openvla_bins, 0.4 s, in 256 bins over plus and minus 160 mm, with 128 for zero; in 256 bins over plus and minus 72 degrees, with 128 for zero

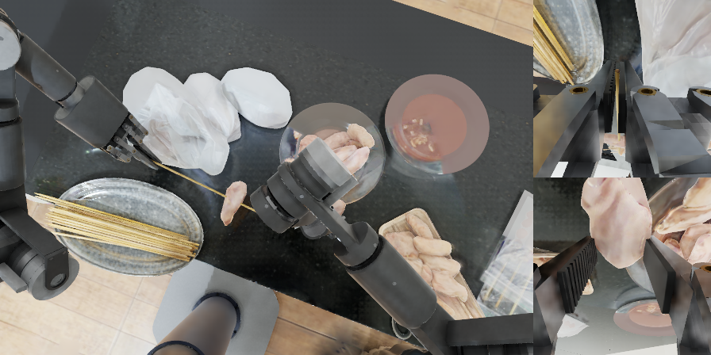R 131 60 729, 37 7 92, -39 -89 23, 38. L -227 -32 739, 40 49 77, 43 -85 32, 3. Camera 832, 0 -17 -99

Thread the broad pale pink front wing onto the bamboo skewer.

106 159 114 113 128 71 119 128 128 128 128 128 128 0
